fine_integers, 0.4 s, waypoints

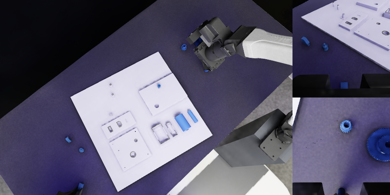R 359 -235 30, 34 1 -94, 4 -100 0, 13. L 349 399 22, 40 -77 -50, -88 -47 0, 9. Camera 236 198 880, 22 -20 -95, -68 -73 0
35911,-23511,3024,-30908,-603,-5393,1316,34885,39936,2185,20079,-12088,11594,928

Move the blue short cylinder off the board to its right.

36129,-23408,3119,-30855,-574,-5445,0,34911,39958,2191,20074,-12101,11620,0
